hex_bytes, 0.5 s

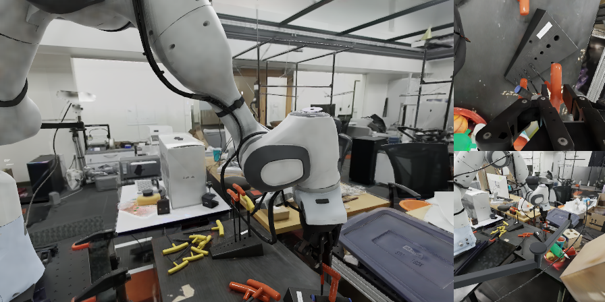R 204 351 430, 17 98 11, 82 -20 54, 25. Camera 570, 0 20 98, 100 2 0

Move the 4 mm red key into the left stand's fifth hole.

7FD8018087FE7F8801FFF
